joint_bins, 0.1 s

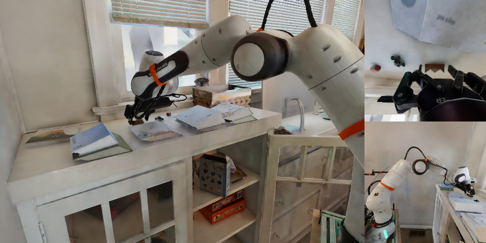R joints 1 38 -11 -76 5 143 4, 844 -109 14, 47 -11 -88, 23 97 0, 84. Camera 127 547 277, 55 -79 -27, -82 -57 -3

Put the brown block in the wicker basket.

127 128 129 128 128 128 127 126
